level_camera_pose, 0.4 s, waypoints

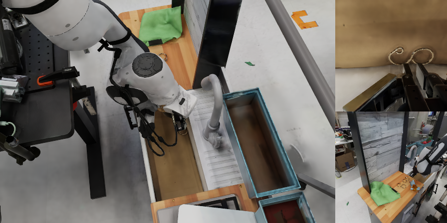R 40 853 397, 28 96 2, -18 3 98, 17. Camera 941, -1 89 45, 100 1 0
R510713349528596502482503598017

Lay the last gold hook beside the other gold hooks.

R509719349527596503479502598017
